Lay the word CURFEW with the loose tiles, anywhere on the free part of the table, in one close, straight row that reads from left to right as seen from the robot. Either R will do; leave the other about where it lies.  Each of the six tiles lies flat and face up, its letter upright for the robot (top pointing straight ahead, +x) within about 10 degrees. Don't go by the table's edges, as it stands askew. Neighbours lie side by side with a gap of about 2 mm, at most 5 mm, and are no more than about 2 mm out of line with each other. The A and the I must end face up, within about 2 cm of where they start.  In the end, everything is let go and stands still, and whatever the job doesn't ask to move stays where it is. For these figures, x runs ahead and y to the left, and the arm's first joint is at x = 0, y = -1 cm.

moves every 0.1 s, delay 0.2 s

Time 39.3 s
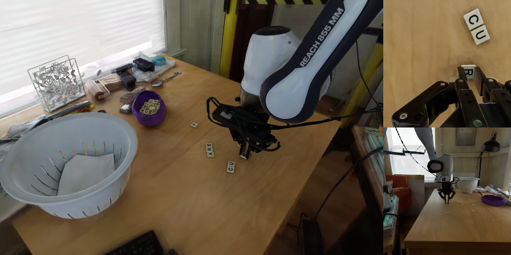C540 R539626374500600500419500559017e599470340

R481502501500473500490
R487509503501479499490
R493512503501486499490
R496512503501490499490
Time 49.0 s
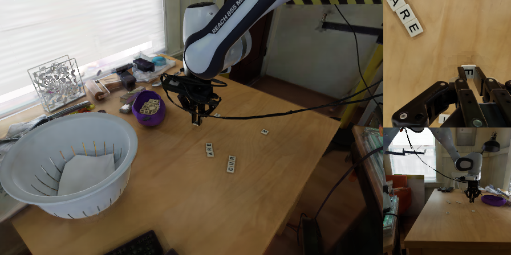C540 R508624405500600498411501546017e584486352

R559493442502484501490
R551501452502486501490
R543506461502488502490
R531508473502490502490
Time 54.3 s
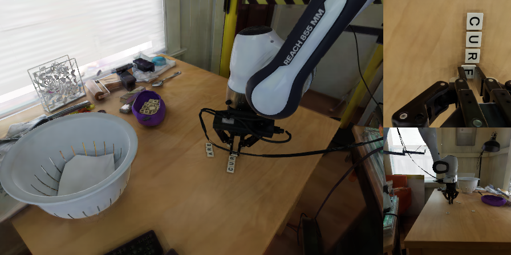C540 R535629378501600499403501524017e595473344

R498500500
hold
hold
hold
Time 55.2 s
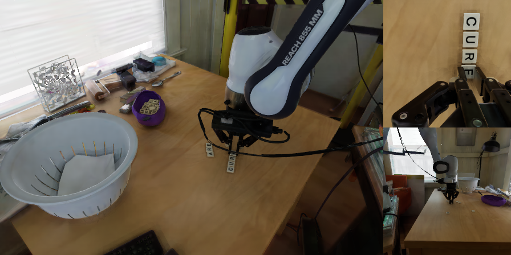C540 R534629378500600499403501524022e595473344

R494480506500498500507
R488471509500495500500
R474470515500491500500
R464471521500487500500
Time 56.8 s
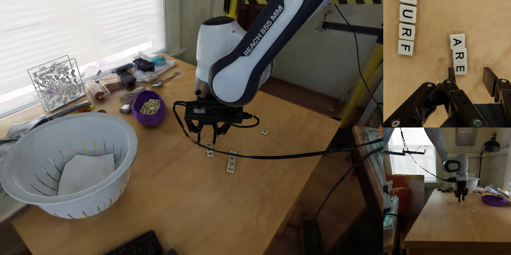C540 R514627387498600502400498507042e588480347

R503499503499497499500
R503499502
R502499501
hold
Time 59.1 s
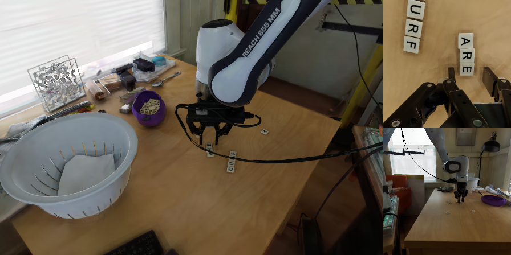C540 R516629387501600500400501504042e587481348

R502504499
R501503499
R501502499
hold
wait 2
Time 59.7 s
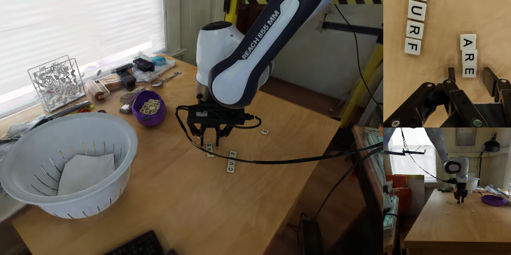C540 R517630387502600500400502505042e587481348

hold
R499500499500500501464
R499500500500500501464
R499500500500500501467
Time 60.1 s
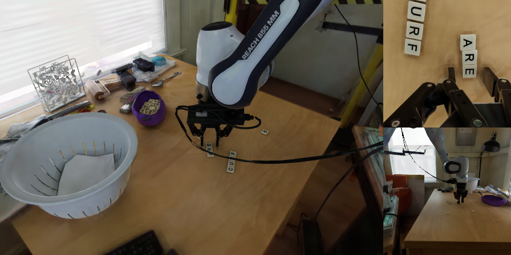C540 R517630387502600500400502506039e587481348

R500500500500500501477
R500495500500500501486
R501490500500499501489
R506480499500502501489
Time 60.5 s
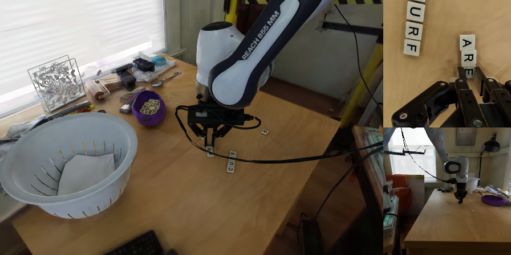C540 R516630387501600500400501506017e587481348

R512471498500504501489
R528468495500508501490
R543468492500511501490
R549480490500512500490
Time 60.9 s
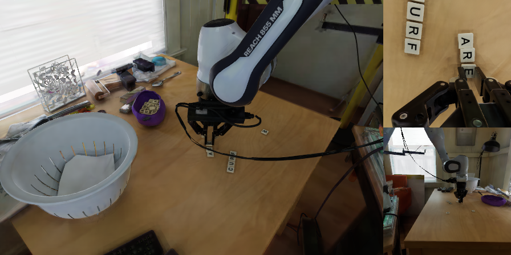C540 R517627387500600500400500509017e590479347

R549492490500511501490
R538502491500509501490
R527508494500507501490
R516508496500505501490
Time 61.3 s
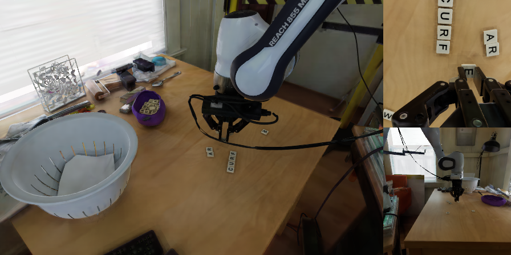C540 R528624385500600500402500519017e595473346

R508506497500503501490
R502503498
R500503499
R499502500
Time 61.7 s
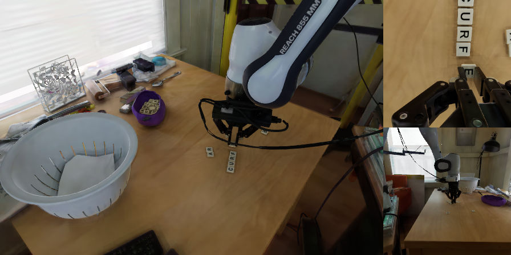C540 R534627384499600501403499524017e596473346

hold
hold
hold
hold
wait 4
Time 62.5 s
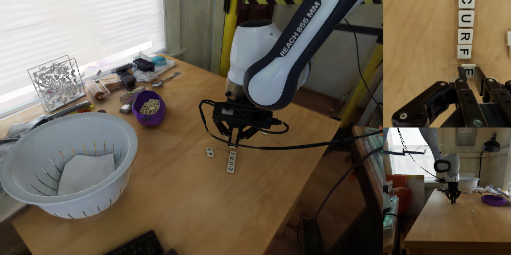C540 R534627384499600501403499524017e596473346

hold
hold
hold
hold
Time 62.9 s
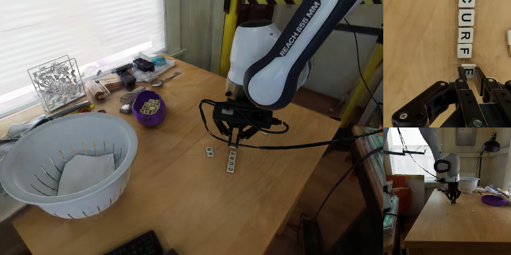C540 R534627384499600501403499525017e596473346

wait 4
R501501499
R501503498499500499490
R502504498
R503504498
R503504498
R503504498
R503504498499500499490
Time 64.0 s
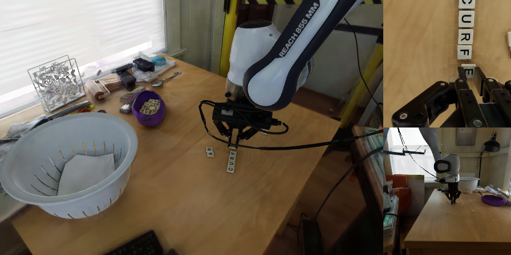C540 R534628384499600500403499524017e595473346

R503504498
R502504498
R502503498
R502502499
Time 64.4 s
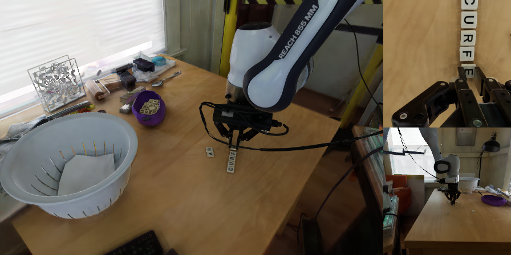C540 R535629383500600500403500525017e595473346

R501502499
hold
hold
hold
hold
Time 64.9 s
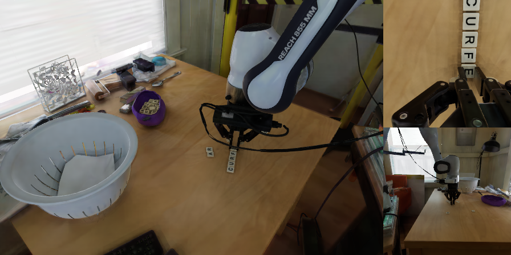C540 R535629383500600500403500525017e595474346

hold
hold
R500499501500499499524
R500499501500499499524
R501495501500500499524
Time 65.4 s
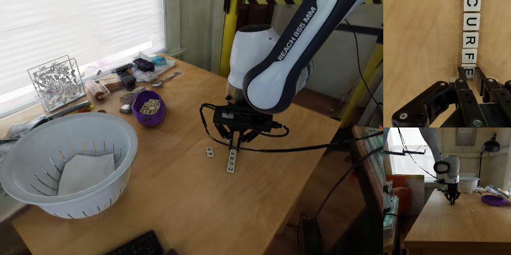C540 R535630383500600499403500525017e595474346

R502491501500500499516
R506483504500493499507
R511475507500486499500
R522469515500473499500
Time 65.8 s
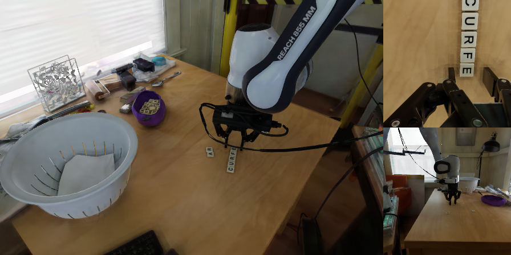C540 R535629383500600500403500524042e595473346

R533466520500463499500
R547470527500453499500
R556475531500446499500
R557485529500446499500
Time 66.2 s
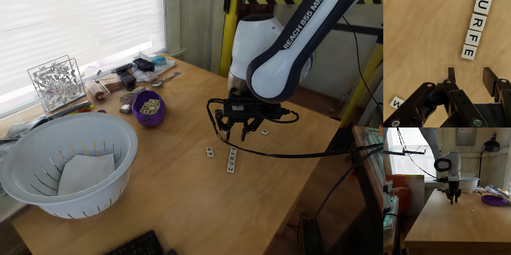C540 R538624391499600502400499491042e600470349

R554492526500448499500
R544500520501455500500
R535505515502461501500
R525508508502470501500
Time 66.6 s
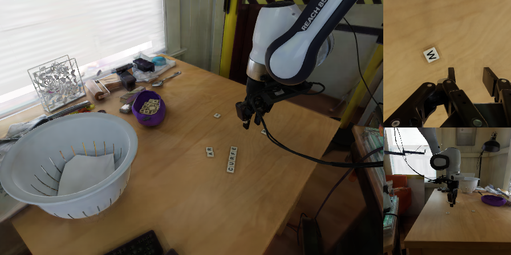C540 R553622402500600501418501443042e607467355

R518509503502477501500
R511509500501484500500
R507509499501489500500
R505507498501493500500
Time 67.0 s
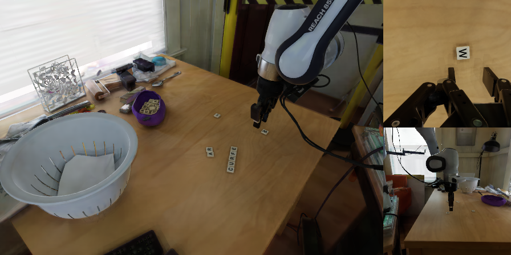C540 R559625405498600502435500424042e609468358

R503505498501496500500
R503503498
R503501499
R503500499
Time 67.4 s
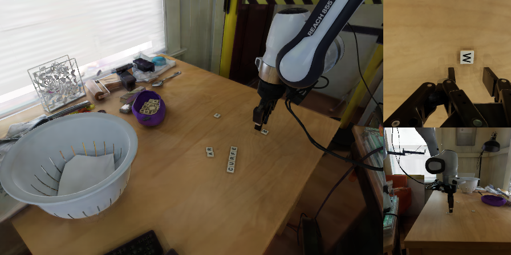C540 R560626405499600501439500421042e609468360

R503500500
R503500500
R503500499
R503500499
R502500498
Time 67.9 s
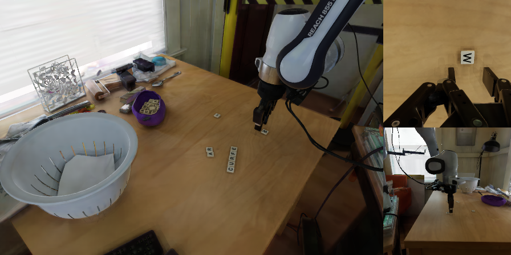C540 R560627405498600502439501420042e609468360

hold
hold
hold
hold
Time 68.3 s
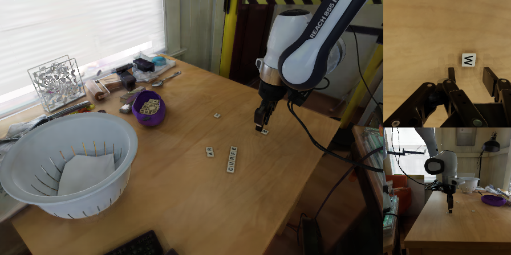C540 R560627405499600502440501420042e609468360

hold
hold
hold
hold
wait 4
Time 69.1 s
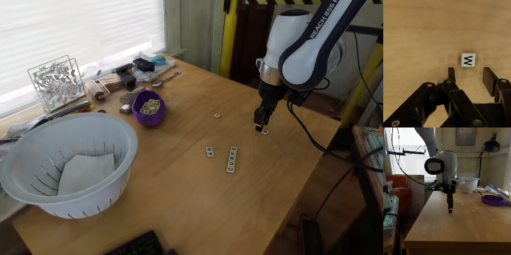C540 R560627405499600502439501420042e609468360

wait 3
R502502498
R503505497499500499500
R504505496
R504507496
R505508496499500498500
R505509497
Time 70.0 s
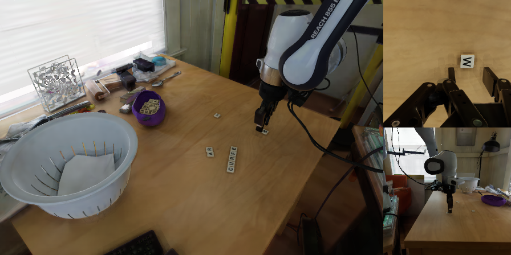C540 R561627404499600502440501420042e609468360

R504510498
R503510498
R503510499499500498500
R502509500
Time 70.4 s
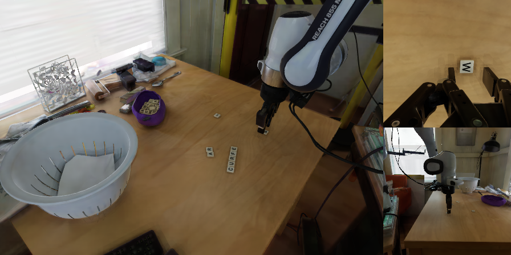C540 R562628403500600501440501420042e609468360

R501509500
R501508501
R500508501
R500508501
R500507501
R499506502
